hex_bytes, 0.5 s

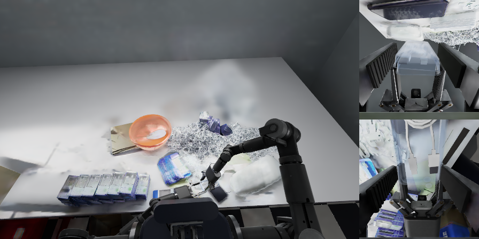R 150 1162 482, -25 97 -5, 34 4 -94, 61. L 145 1190 478, 90 23 38, -39 0 92, 58. Camera 1280, -1 74 67, 100 1 0

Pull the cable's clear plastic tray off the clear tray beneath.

7FB80981682B82480752C80E800802800800800710
